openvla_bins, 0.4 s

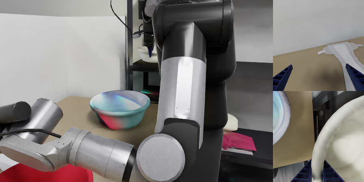R 84 -215 1315, -5 78 63, 28 -59 76, 19. L -441 125 588, -84 12 53, 49 -24 84, 103. Camera 520, 0 -96 -29

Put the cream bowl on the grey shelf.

147 122 160 127 133 129 0 128 128 128 128 128 128 255
